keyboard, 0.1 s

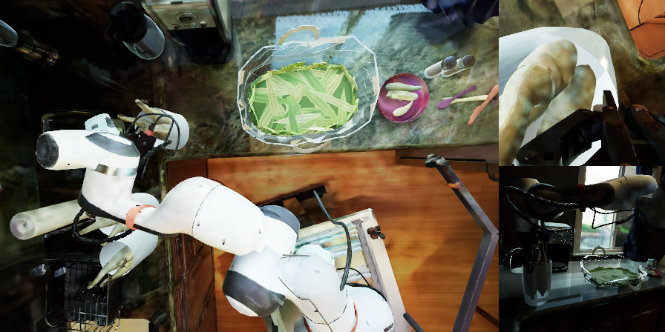R -412 712 29, 4 100 8, -42 9 -90, 7. Camera 1066, -7 100 -6, 100 7 0

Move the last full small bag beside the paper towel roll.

> d1 r14 s3 k1 q1 x7
